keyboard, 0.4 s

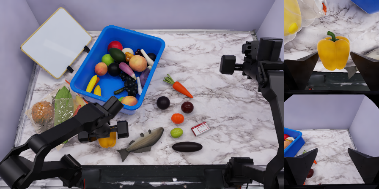R 358 667 517, 3 63 77, 100 0 -4, 86. L -137 905 317, 5 100 7, 99 -6 10, 84. Camera 948, 0 87 49, 100 0 0

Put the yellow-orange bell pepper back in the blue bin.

L> f6 x53
